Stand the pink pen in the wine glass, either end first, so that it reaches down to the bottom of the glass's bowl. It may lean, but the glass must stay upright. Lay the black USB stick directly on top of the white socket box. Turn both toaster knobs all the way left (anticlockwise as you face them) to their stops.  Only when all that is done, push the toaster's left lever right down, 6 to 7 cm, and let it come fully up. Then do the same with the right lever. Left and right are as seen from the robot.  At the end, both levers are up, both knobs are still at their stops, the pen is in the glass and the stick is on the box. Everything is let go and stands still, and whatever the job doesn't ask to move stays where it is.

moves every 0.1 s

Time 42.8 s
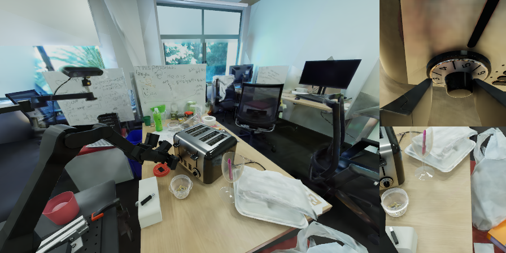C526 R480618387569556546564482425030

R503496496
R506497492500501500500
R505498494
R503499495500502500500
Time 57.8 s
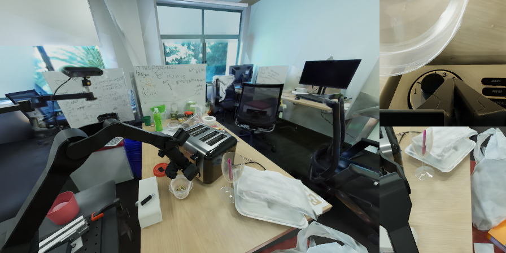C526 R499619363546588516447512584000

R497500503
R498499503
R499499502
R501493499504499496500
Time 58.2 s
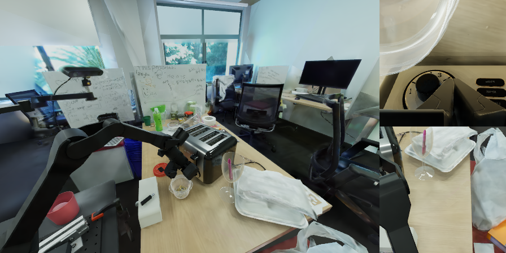C526 R498619364546587516447512584000

R501488498506499493500
R502490497506499494500
R503492497504500495500
R501495499502500498500
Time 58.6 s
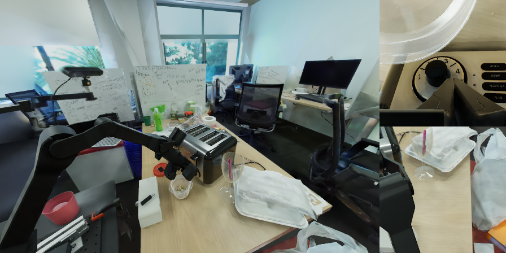C526 R499615363552582523447510584000

hold
hold
hold
hold
R496498503498495498500
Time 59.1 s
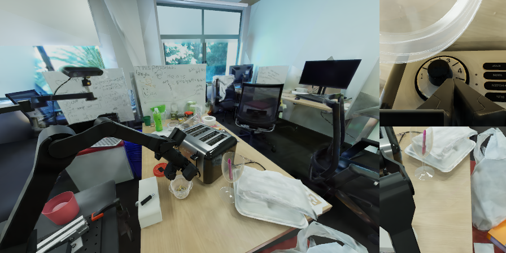C526 R499615363552582523446511584000

R492496505496491497500
R490494506497491496500
R490492506498493496500
R490491505500496497500
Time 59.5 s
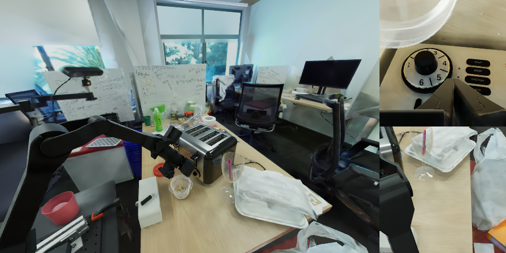C526 R495612365553581526438516577000

R492489505502498497500
R492490506502498497500
R495492504
R495492504502501499500
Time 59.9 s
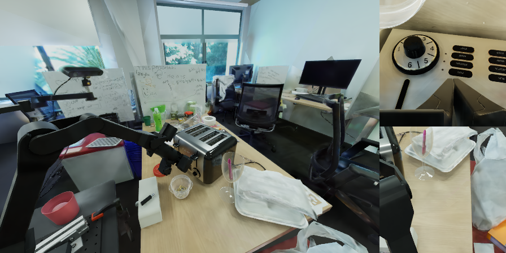C526 R493609367555578529436517575000

R495490505504502499500
R494488506505502499500
R493489506505502499500
R493488506505502499500
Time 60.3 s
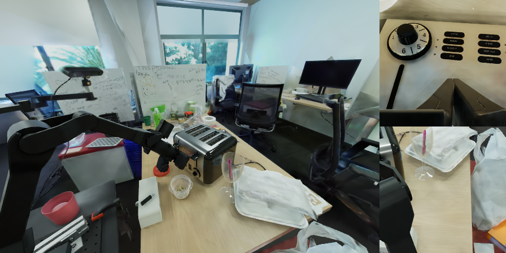C526 R490604370557575532439513578000

R493488506504502499500
R496494504
R496494504503501500500
R495491505505501500500
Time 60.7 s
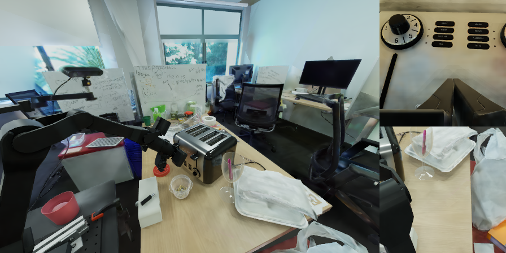C526 R489600372559573535440510580000

R494488507506502500500
R494488508506502500500
R494488507505502500500
R495488507505502500500
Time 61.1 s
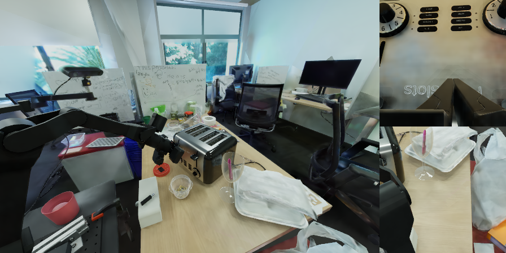C526 R486596375560570539443504582000

R497492505503501500500
R496494505503500500500
R495492507504500500500
R494491508504500501500
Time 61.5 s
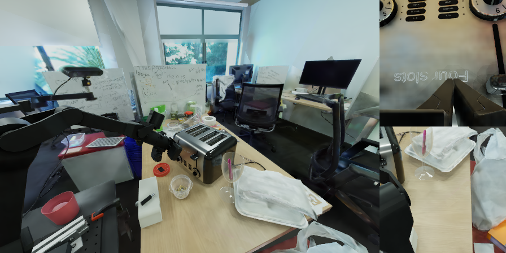C526 R484592378560568542443500582000

R495492508503500501500
R495492509502498501500
R494492510502497501500
R495494509502497500500
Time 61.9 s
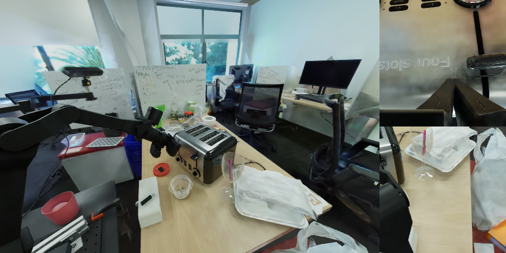C526 R482589382558567545441496581000

R494495510500495500500
R493497512498493500500
R495498509498495500500
R496501508497494500500
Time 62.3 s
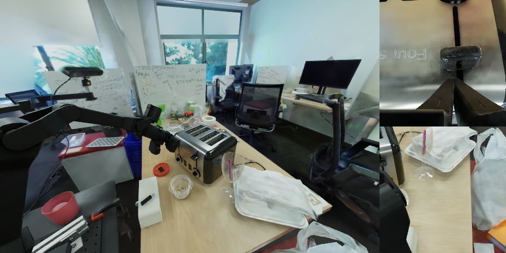C526 R480587386555568549435497576000

R496502508496492500500
R497508506497494500500
R499513503
R500517500
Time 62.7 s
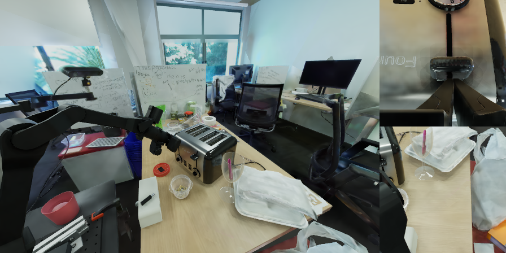C526 R479590388552569550430500572000

R501517500
R500517500
R500518499
R500517499
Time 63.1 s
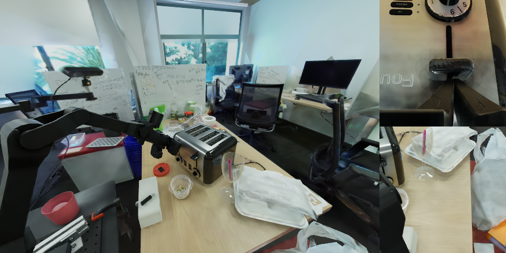C526 R479595388552568551430500572000

R500516499
R499513499
R499511499
R500512499
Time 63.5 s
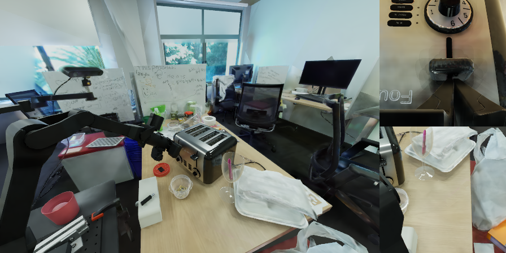C526 R479598388552568551430500572000

R500513499
R500511499
R500512498
R499510499
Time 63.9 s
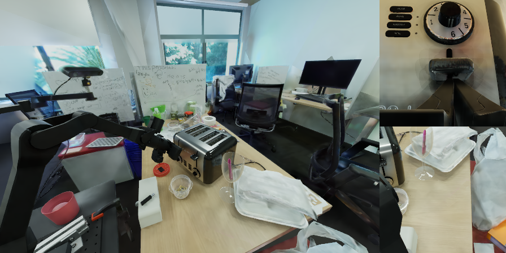C526 R479602388552568551430500572000

R499510499
R499509499
R499508499
R499509499
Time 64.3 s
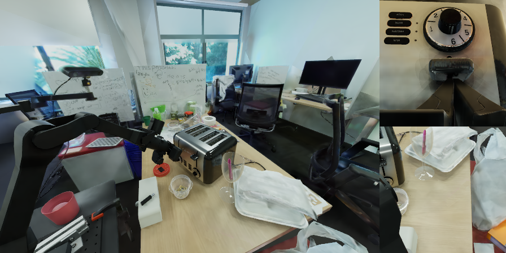C526 R479603388552568551430500572000

R500509499
R500509499
R499509499
R500509498
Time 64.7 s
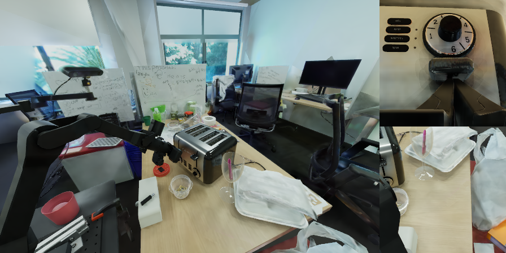C526 R479605388552568551430500572000

R499509499
R499510499
R499508499
R499507498
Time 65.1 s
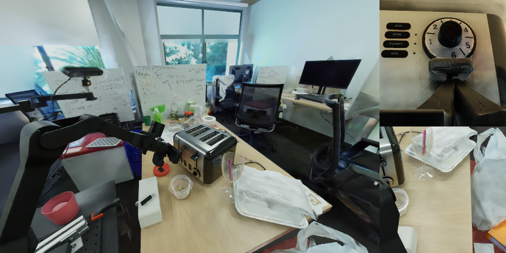C526 R479607388552568551430500572000

R499505498
R500505498
R499505498
R499505498
R499504499
R499504499
R499504499
R500504499
R499503499
R499503499
R499503499
R500503499
R499504499
R499503499
R500503499
R499503499
R499498499
R500491498
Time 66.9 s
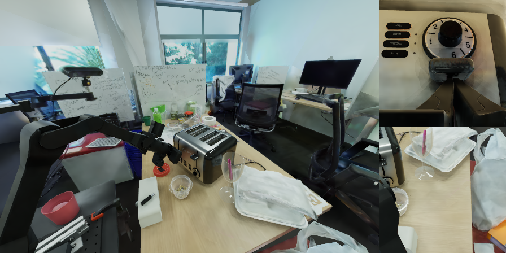C526 R479606388552569551431500572000

R499487499
R499486499
R500485500
R500484500
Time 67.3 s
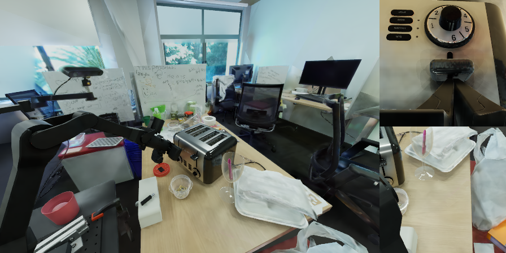C526 R479601388552569550431500572000

R500484500
R500484500
R500484500
R500484500
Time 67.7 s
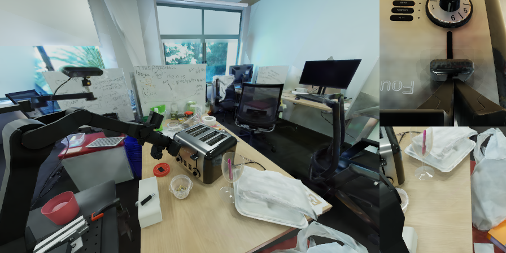C526 R479595388552569550431500572000

R500484500
R500484499
R500484499
R500487499
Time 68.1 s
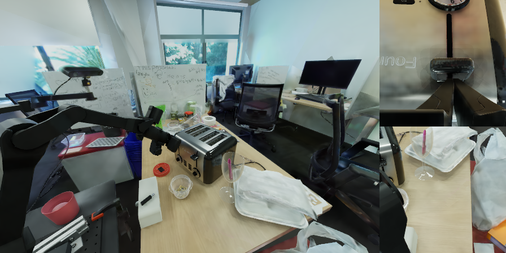C526 R479590387551570550430500572000

R501491498
R503492497
R507493493501501499500
R510495490
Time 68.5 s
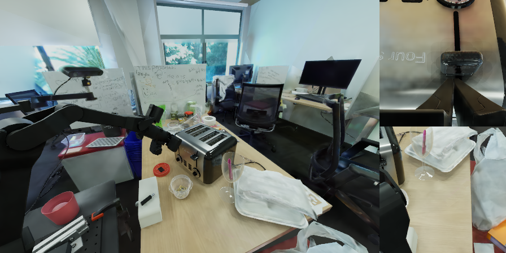C526 R481589385552570549431500573000

R510496489500502500500
R510496489
R510496489
R509496490501501500500
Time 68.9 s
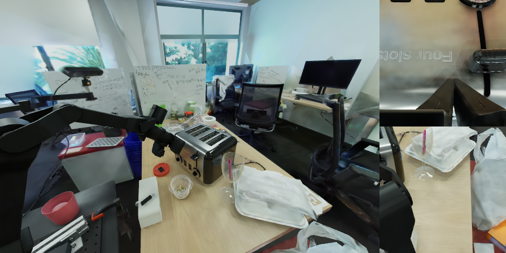C526 R485588381552570548433500574000

R509497490
R510497489500502499500
R510497489
R510497489500502500500
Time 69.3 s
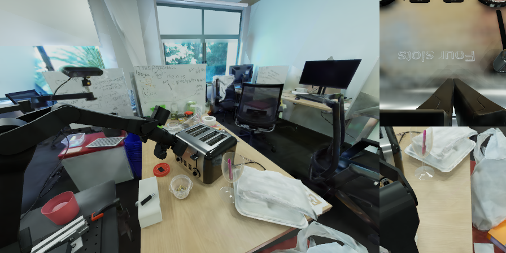C526 R488588376554570546434500575000

R510498489
R510497490501502499500
R510497489
R511497488500502500500
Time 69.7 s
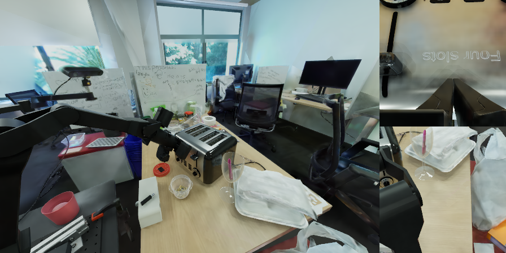C526 R492588373555570545436500577000

R510497488
R509498490500502500500
R510499490
R510498490501501499500
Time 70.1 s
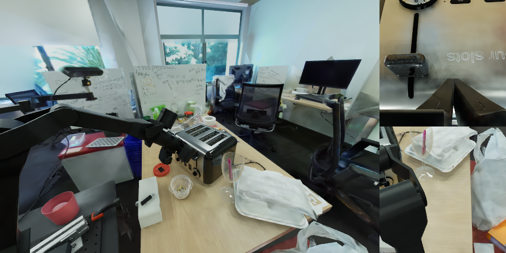C526 R496588367555571543438500579000

R510499488501502499500
R510498489
R510499489500502500500
R511499489
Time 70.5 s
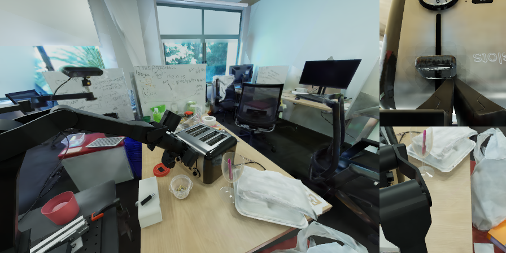C526 R500589363556571542440500580000

R508499492
R504502496
R502507499
R501511501
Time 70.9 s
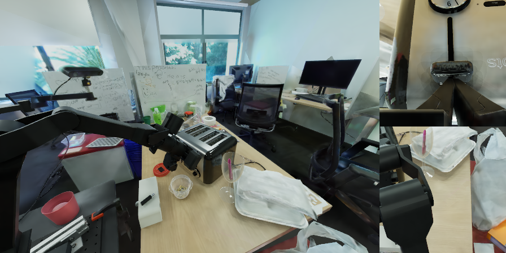C526 R502591361557570542441500580000

R501513500
R501516500
R500515500
R500514500
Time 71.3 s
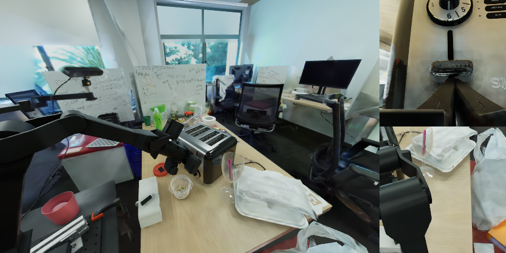C526 R502596361557570543441500580000

R500512500
R500510500
R500508500
R500508500
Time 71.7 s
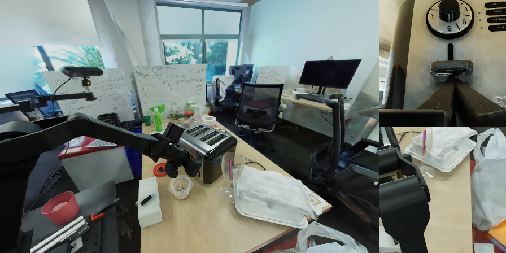C526 R502600361557570543441500580000

R500509500
R501508500
R500507500
R500506500
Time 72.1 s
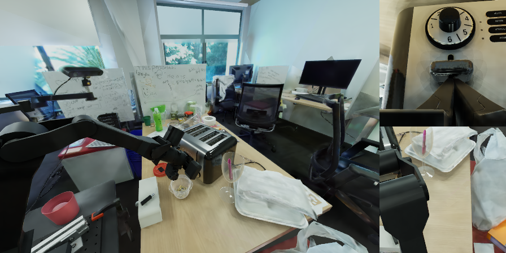C526 R502603361557570543441500580000

R500505500
R500506500
R500506500
R500506500
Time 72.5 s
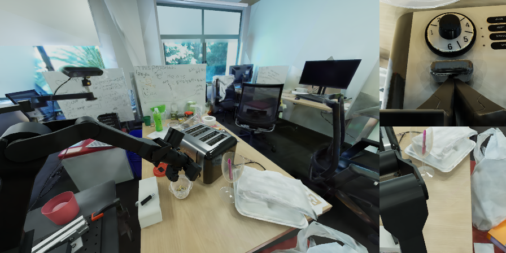C526 R502605361557570543441500580000

R500506500
R500505499
R500504500
R500505500
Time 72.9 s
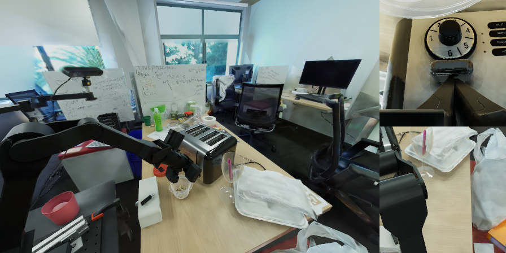C526 R502606361557570543441500580000

R500506500
R500505500
R499506499
R500504499
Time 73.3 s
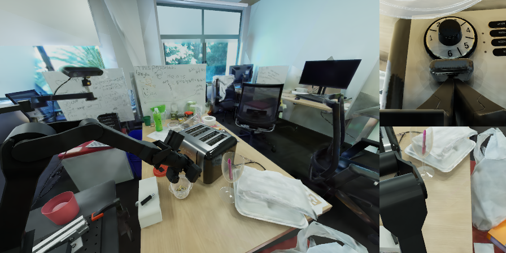C526 R502606362558569543441499580000

R499504499
R499504499
R499504499
R499503500
R499504499
R499504499
R499504499
R499504499
R499504499
R499504499
R499504499
R499504499
R499503500
R499504499
R499498499
R499492498
R499489499
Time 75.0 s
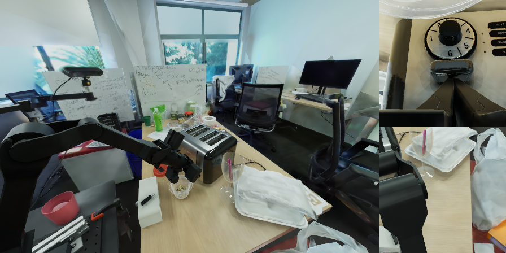C526 R502606361557570543441500580000

R500484500
R500483500
R500484500
R500484500
